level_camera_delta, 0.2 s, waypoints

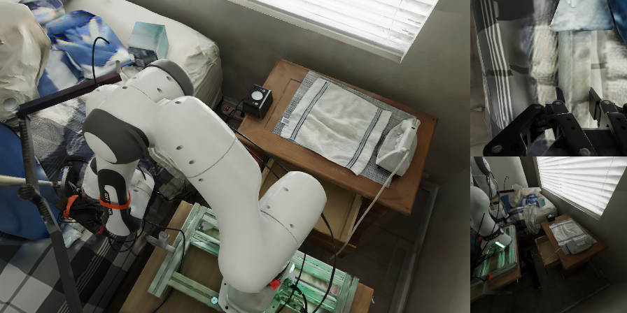R -453 1135 371, -41 91 -5, -80 -34 50, 32. Camera 1433, 1 89 45, 100 -1 0

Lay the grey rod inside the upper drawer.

R523457499499501501468
